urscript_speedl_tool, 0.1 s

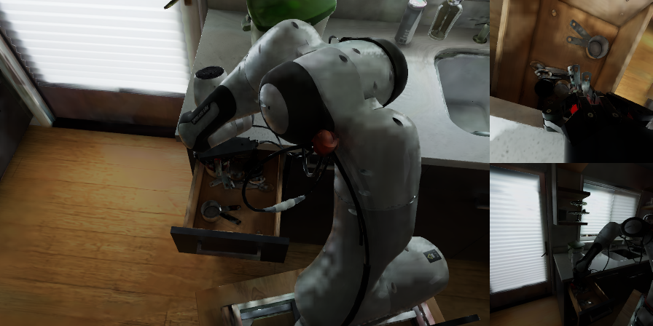R -77 949 604, 1 99 -14, -98 -2 -21, 17. Camera 881, 0 84 55, 100 -1 0

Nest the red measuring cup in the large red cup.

speedl(in_tool([0.003, 0.001, 0.028, -0.02, -0.09, 0.02]), a=5)
rq_move(255)
